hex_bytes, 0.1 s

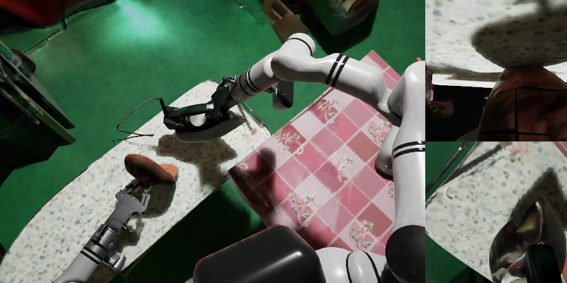R -4 828 369, -48 87 5, -8 1 -100, 26. L -188 922 181, 51 19 84, -86 1 52, 21. Camera 1038, 0 95 32, 100 0 0

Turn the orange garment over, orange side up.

800800800800800800FFF800800800800800800FFF
